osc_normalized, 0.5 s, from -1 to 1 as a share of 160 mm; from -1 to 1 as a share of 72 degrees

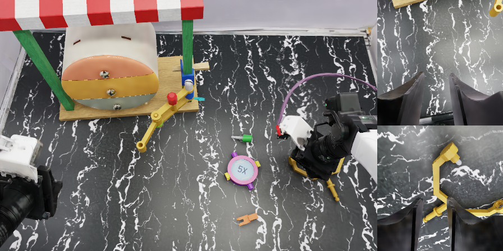R 278 -292 65, 13 24 -96, 88 -47 0, 33. L 172 284 232, 81 -14 -57, -17 -99 0, 33. Camera -7 10 853, 44 1 -90, 3 -100 0

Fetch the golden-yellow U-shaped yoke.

[0.003, 0.002, -0.011, 0.000, -0.001, 0.000, 0.26, 0.002, -0.002, 0.002, 0.000, 0.001, -0.002, 0.27]
